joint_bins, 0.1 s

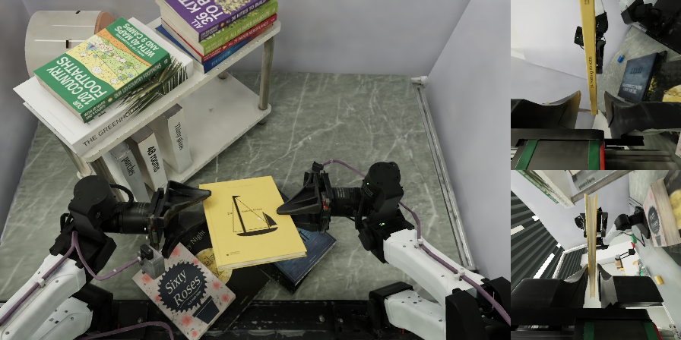R joints 18 61 20 39 -72 112, 151 -75 254, 1 100 -1, -40 0 -92, 13. L joints -22 42 20 21 69 68, 162 73 251, -3 -100 1, -38 1 -92, 46. Camera -180 6 957, 52 -4 -86, -1 -100 4

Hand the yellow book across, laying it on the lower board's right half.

128 128 128 128 128 128 0 126 130 128 130 128 127 136
